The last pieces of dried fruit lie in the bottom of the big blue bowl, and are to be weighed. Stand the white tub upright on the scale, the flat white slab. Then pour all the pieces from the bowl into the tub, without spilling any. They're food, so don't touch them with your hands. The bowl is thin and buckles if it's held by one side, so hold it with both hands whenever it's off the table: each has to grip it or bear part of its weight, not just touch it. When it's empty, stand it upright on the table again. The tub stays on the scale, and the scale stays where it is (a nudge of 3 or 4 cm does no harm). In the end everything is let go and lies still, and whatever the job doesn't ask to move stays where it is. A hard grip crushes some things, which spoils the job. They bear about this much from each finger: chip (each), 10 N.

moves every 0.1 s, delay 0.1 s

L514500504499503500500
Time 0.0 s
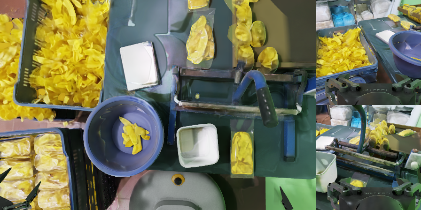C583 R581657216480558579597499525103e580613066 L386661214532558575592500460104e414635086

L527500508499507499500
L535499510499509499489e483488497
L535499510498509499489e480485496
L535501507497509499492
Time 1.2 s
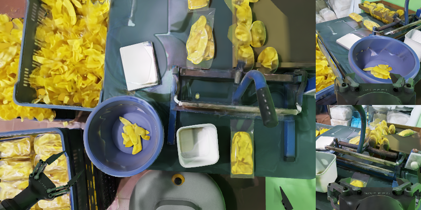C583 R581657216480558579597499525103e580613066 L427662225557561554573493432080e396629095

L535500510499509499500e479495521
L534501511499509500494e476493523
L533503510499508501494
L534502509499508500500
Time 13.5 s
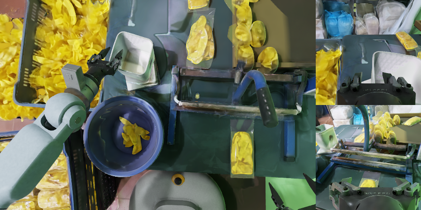C583 R571660217471563572596521519097e589614072 L449678315528560575596487475050e381607184

R472507504491502512493e554474520 L495468483499506501500
R472509501490502511495 L499468480497512501500
R482507499493501507500 L496479489498507501500
R481504502494501507495e524493518 L499489492497509501500
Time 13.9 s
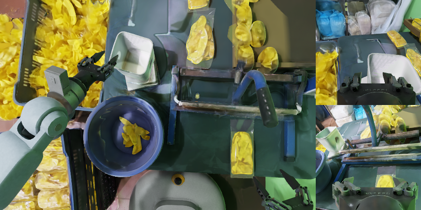C583 R562663219464566566592537513090e602610078 L447668309534562571593488466050e376601180

R474506503491503510500e529494526 L503493487495515502500
R469507502489503510493 L493492492496515503500
R467506503489503510495 L495496493495515503500
R465504504489504510493e518511534 L496501493494516503505e502478514
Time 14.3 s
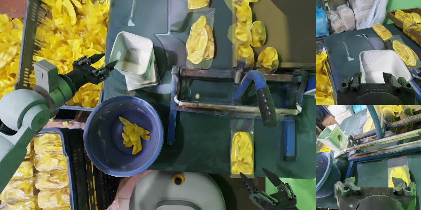C583 R550666220457570557585553500083e611611089 L448666303548569555582487445050e375594182

R466505503488504509500e520508537 L497500495495516503505e505477518
R465505502488504508494 L495501496495515504500
R464504503488504508500 L496501495494515504500
R477501502493502505500e517497531 L495500498496508503500
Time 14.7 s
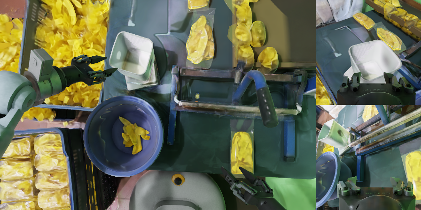C583 R535668220451574547577562483076e617617104 L449667298557575535566484427054e377588188

R479501503493503504500e519494536 L494501498496507504500
R471506499488504504500 L498504490493512505500
R477502501493502503500 L499500497496508503500e510482516
R476500502493502503493e495516528 L495500497496507505500e510480515
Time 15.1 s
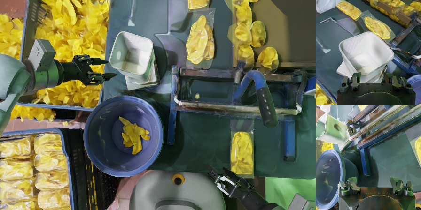C583 R527670221449576541573563473076e619621116 L449667296557579523558482421054e381584194

R469503500488505504493e487526537 L494504490494511508500
R476500502492503503495 L499500495496507505500
R475500502492502503500 L497501494495506506500
R469502501488504502500 L496503487493510509500
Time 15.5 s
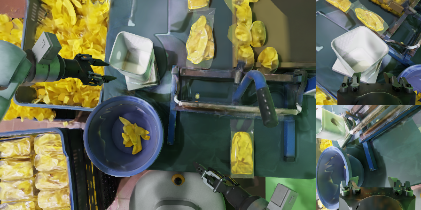C583 R517671220448579532568561459070e613630128 L448669291551586508549479415054e387577201

R474500501492503502500 L500499494496507506500
R475499501491503502495 L497500493495506506500e515483514
R470502499487504501495e481513544 L494504486493509510500e521480517
R474499501492502501500e494502539 L499500493496507508500
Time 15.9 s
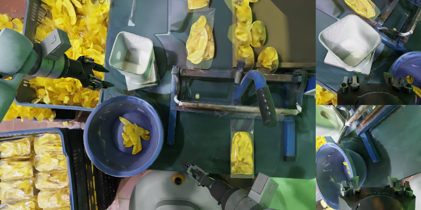C583 R504671220447582521563555445066e604639141 L448670285541591494539476411054e393573207

R477501501491502499500 L498501492495506507505
R470502498486503499500 L494504486493507511505
R475499500491502500500e487500536 L499501492496505508500
R479500501492502499500e495493535 L499500492496505507500e518484510
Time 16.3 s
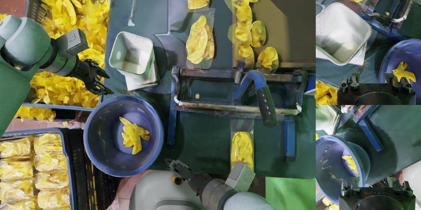C583 R494671219448585511561546436065e596642157 L448670281530594484533474410058e401568212

R479502500491502498500 L495503488495505509500e522482512
R476500500491502499500 L499501490495506509500
R487501499494501499500e498491523 L498500495497503505500
R490501500496501499495e503488522 L497500497498502504500
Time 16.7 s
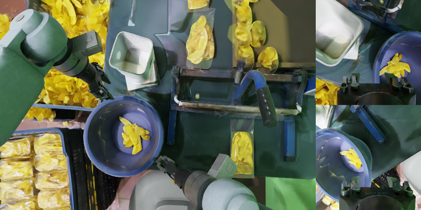C583 R486672219449586502560537429065e592641168 L448672277519595475530471409059e408563216

R491502501496502499495 L496500495498502505500
R488500500495501499500 L499500495498502505500e517486506
R490500499496501499500e500489520 L499500496498502504500e517485506
R492500500497501500500e506484520 L496500499500502504500
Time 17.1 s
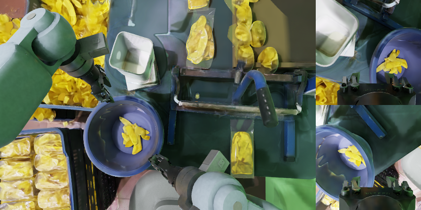C583 R481672218450587498559532426061e591638175 L447672274512595472529469409059e413561217

R497502501 L497500499500501502500
R496502501498500499500 L499500498499501502500e511492503
R495500500e501490513 L499500498499501502500e515490504
R495500500498501500500e503488514 L498499500500502503500
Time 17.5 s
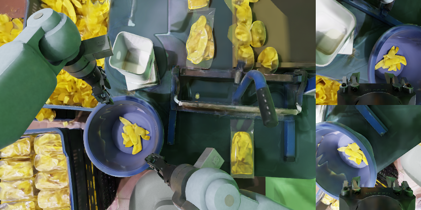C583 R480672218451587496559530425061e591635179 L447672273510595470528468410059e416558218

R497501501498501499500 L496500500500501503500
R498501500
Le507495501
Re502496503 Le506495501
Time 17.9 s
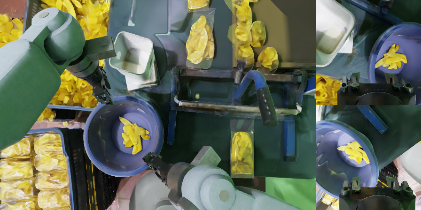C583 R479672219451587495558528424061e592632183 L447672272508595469528468410059e419557219

Re502496503 L498499502
hold
hold
hold
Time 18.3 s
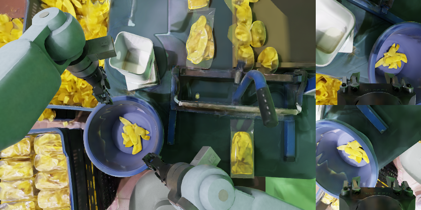C583 R478672218451587494558528424061e592632184 L446672273507595470528469409059e420556219

hold
hold
hold
hold
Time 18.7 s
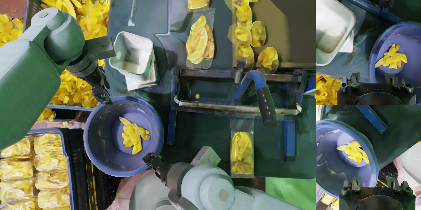C583 R479672218451587494558528424061e592632183 L446672273507595470528469409059e420556219

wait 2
R494511499500500500491 L501512496499500500493
R490520499500500500491 L502521494499500500493
R490519496499499500494 L502522492499500499495
R492515498499500500488 L503517494500500499489
R493513499500500500490 L502514495500500500490e504503502
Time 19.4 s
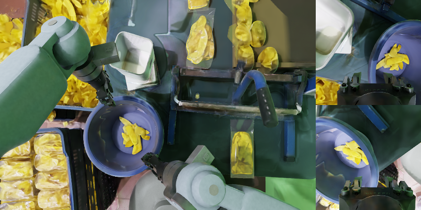C583 R475679218451587494558528423049e590634183 L447679271507595470528469409050e420559220

R494512498500499499493 L501514494499500500493e506503502
R494509498 L499511495
R495506499 L499509497
R496505499 L500507497
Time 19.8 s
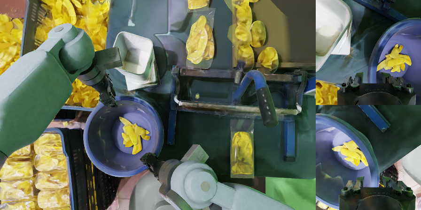C583 R474683218452588494559527424043e588635183 L447684269507595469528468409043e421560221

R496505499 L500507497
R496505499 L501506498
R496504499 L501506497e506500502
R496504498 L501506498e507499502
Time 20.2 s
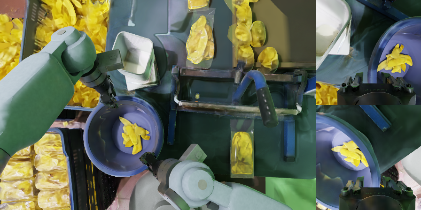C583 R473685218452588494559527424043e587635182 L448686268508595469528468409043e422561221

R497503498 L498504499
R498502499499500501460 L499502500500500500460
R498501499499500501460 L500501500500500500460
R499500500500500500470e501498503 L500501500500500500470
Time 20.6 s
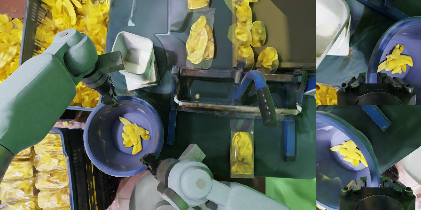C583 R472686218452587493559527423020e587636182 L448687268507595469527468409021e423561221

R499499500500500500490e501497503 L500501499500500500490
R499499500500500500495 L499501499500500500495
R499499500500500500495 L499501500500500500495
R499499500500500500495 L500501500500500500495
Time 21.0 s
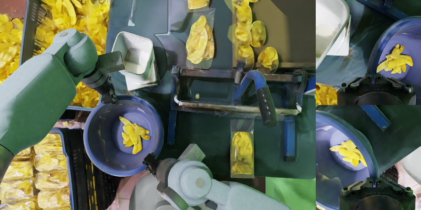C583 R472686218452588493559526423006e587635184 L448687268508595469527468409006e421559220

L500501499
L499500499
L499500500
L500500500
hold
R500491501503500498495 L500489501502500498495
R501482503506500496495 L501477502505499495495
R500475508508499495495 L500467507508499494495
R501474510509498494495 L500464510508499494495
R500472514509497494495e495474531 L499461513509499494495
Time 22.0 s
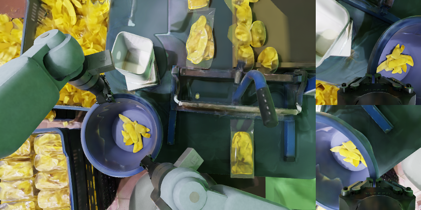C583 R473679220458591500561528426006e585631189 L448678270514596476527473407006e415553217

R500471517509497494495e495468534 L498460516509498493495
R501471521509497494495 L498460518509497493495
R500473522509497494495 L496462519509497494495
R499484514506498497495e496478518 L498477512506499496495
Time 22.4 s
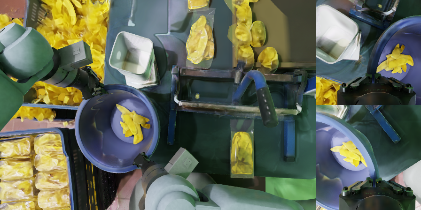C583 R473666228467594511567532433006e583620201 L446661277524596490528483405006e405544210

R499495505e502487508 L501491505
R502501501 L503498501
L502498501
L502498501
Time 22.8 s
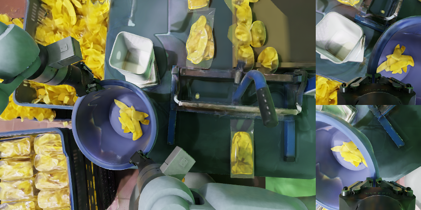C583 R473665229467594513568532434006e582616204 L445659278526596492528485405006e403542208

L502498501
L501498501
L501498501
hold
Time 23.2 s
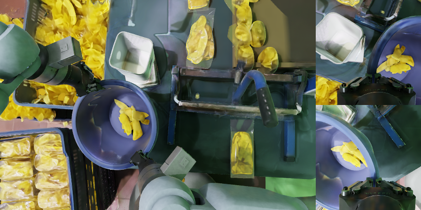C583 R473665229467594513568533434006e582615205 L446659278526596492528485405006e402541207

R500488512503499497495 L497483509504498497495
R500476523507497494495 L494467518507497495495
R498467533511496493495e489455528 L490456526510495493495
R500466536511495493495e491447528 L490455528511495493495
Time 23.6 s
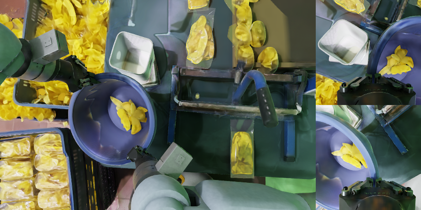C583 R473657237473594520572533439006e579607210 L444648284532595502531491405006e398539203

R501465542512495493495 L490455531512494492495
R503467546513495492495 L492455535513494492495
R504474540511496493495 L494465530511495494495
R506480535510496495495e499465508 L497473526509496495495e489506493
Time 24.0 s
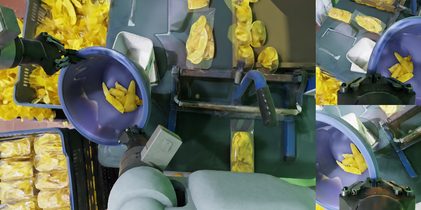C583 R474644254481592534580535451006e577590218 L441631297541589520538504408006e392537197

R506484533509496495495e501465506 L498477524509496495495e490508495
R505489522506498496495 L499487515505497497495
R505492522505498497495 L500490515505498498495
R508492529507497496495 L501487521507497497495
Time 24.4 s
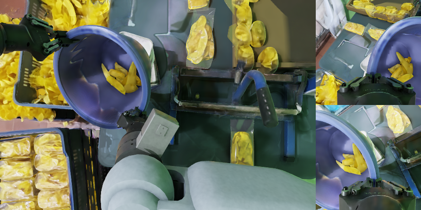C583 R476639264484590541584535457006e577581219 L441624304544585530542510410006e389538195

R510490535509497496495e504480501 L501484525509496495495
R507493523506498497495e503481501 L500491515505497497495
R508495523505498497495 L502494515505498497495
R511496530507498497495 L504494521507497497495
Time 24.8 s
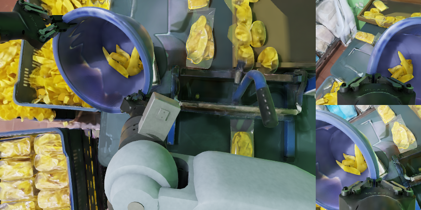C583 R480636276487585550587534465006e578575220 L442619313547578541546517413006e388540195

R513496535508497497495 L505493524508496496495
R509497523505498498495 L503496515505498497495e496511502
R509499522505499498495 L503497515505498498495e497513503
R511499530507498497495e503491499 L504497520506497497495
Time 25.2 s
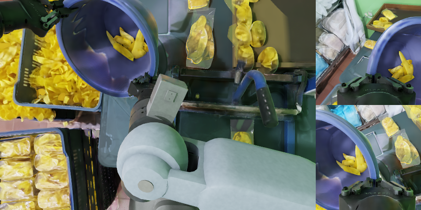C583 R484635286488581557590534471006e580574219 L444616320549572549550523416006e388543196

R514499535508497496495e504491499 L506497523507497497495
R510499524506498497495 L504498515505498498495
R510501523505499497495 L504501515505498498495
R511502530507498497495 L505502521506497497495
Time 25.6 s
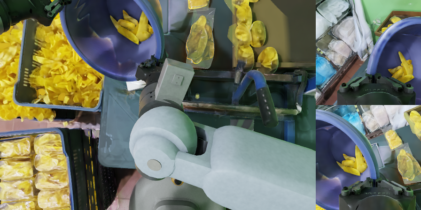C583 R488634297489576564592532478006e581572219 L446614328549566557554528421006e388547198

R514504534507498497495 L507503524507497497495
R509503521504499498495 L505502515504499498495e502513506
R508506520504500498495 L504506515504499498495e503516508
R510509529506499497495 L506508522506499497495
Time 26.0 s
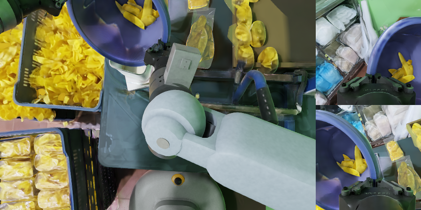C583 R492635310490570571594531484006e582574218 L448614337550557565558533425006e391552202

R512514531506499497495e497516500 L507513523506499498495
R511517529507500497495e496520500 L507515523506499498495
R509520528507501498495 L506518522507499498495
R508519523506501498495 L504518518506499498495
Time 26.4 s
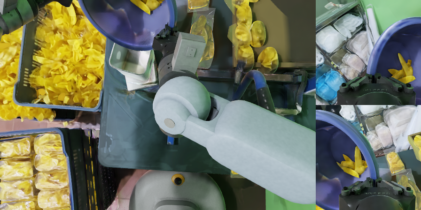C583 R496640321491563577595528487006e581578218 L451618346551550570560538429006e393558206

R505513514507501497495 L502512508507500497495
R503508509510500497495 L499507501510500497495
R499506500510500497495e498514499 L496505491510500497495e482516487
R499503493508500497495e499512498 L496502485508500497495e479514484
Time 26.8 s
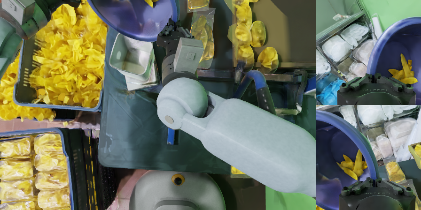C583 R498644326494552586596525491006e579582219 L452621348554536576562545436006e392565206

R497500491507500497495 L495500485507500497495
R498499493507500497495 L497498487507500498495
R498501493506500498495 L496500487506500498495
R498500493506500498495 L496500487505500498495
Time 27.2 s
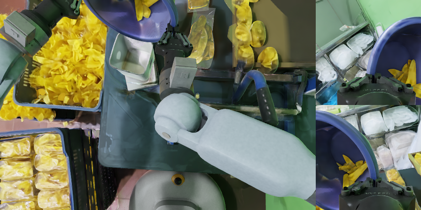C583 R497643324496542591597523494006e578585218 L450620343555525580564549441006e386568200

R498501493506501498495 L496501488505500498495
R498501493506501498495 L496501488506500498495
R498502492506500497495 L496502487506500498495
R498501492506500497495e498510498 L496502487506500498495
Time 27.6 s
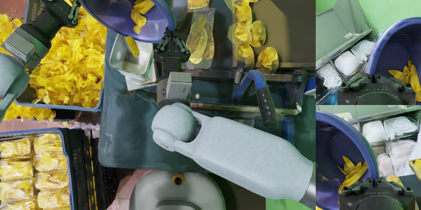C583 R496642321497533594598520496006e577587218 L449618338555516582566552445006e382570197

R498501492506500498495e498512498 L496501487506500498495
R498502492506500498495 L496502487506500498495
R497501493506500498495 L495502487506500498495e492513490
R497502493505501498495 L496503488506500498495e493513490
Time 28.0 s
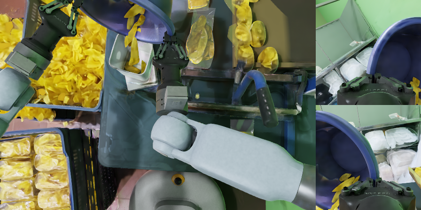C583 R496641319498525597598517498006e576590218 L447618334556507583567555450006e379572194

R498502494504501498495e498513497 L497502490505500498495
R499501496503500499495e500515496 L498502492503500499495
R500502497503500500495 L499502493502500500495
R500500497503501499495 L500501494503500499495
